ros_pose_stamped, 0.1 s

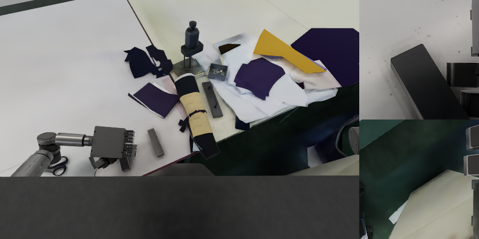R 379 -799 264, 8 40 -91, 81 51 30, 64, tips -106 -38 151, -135 -104 151, -114 -126 153, -51 -80 41, -35 -101 42. L 255 287 23, 20 17 -96, 62 -78 -1, 28, tips -109 53 144, -120 100 136, -88 107 136, -47 84 40, -29 104 40. Base. Head 0 61. Camera 38 2 763, 48 0 -88, 0 -100 -1
right_pose: {position: {x: 0.3789, y: -0.7988, z: 0.2640}, orientation: {x: -0.454, y: -0.866, z: -0.202, w: 0.059}}
right_gripper: {position: 0.0639}
right_thumb: {thumb_x: -0.1065, thumb_y: -0.0385, thumb_z: 0.1509}
right_index: {index_x: -0.1348, index_y: -0.1039, index_z: 0.1513}
right_middle: {middle_x: -0.1143, middle_y: -0.1256, middle_z: 0.1528}
right_ring: {ring_x: -0.0515, ring_y: -0.0800, ring_z: 0.0413}
right_little: {little_x: -0.0347, little_y: -0.1013, little_z: 0.0417}
left_pose: {position: {x: 0.2549, y: 0.2872, z: 0.0230}, orientation: {x: -0.936, y: -0.326, z: -0.124, w: 0.049}}
left_gripper: {position: 0.0281}
left_thumb: {thumb_x: -0.1086, thumb_y: 0.0531, thumb_z: 0.1438}
left_index: {index_x: -0.1195, index_y: 0.0996, index_z: 0.1362}
left_middle: {middle_x: -0.0881, middle_y: 0.1074, middle_z: 0.1359}
left_ring: {ring_x: -0.0471, ring_y: 0.0839, ring_z: 0.0395}
left_little: {little_x: -0.0288, little_y: 0.1036, little_z: 0.0396}
base: {forward: 0.0000, left: 0.0000, turn_left: 0.000}
head: {pan: 0.000, tilt: 1.072}

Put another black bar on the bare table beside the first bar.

right_pose: {position: {x: 0.3789, y: -0.7988, z: 0.2640}, orientation: {x: -0.453, y: -0.866, z: -0.203, w: 0.059}}
right_gripper: {position: 0.0615}
right_thumb: {thumb_x: -0.1065, thumb_y: -0.0382, thumb_z: 0.1510}
right_index: {index_x: -0.1352, index_y: -0.1043, index_z: 0.1514}
right_middle: {middle_x: -0.1147, middle_y: -0.1260, middle_z: 0.1529}
right_ring: {ring_x: -0.0517, ring_y: -0.0801, ring_z: 0.0408}
right_little: {little_x: -0.0348, little_y: -0.1014, little_z: 0.0415}
left_pose: {position: {x: 0.2567, y: 0.2853, z: 0.0282}, orientation: {x: -0.936, y: -0.328, z: -0.121, w: 0.044}}
left_gripper: {position: 0.0569}
left_thumb: {thumb_x: -0.1084, thumb_y: 0.0502, thumb_z: 0.1457}
left_index: {index_x: -0.1287, index_y: 0.1110, index_z: 0.1455}
left_middle: {middle_x: -0.1059, middle_y: 0.1300, middle_z: 0.1484}
left_ring: {ring_x: -0.0469, ring_y: 0.0838, ring_z: 0.0402}
left_little: {little_x: -0.0287, little_y: 0.1035, little_z: 0.0401}
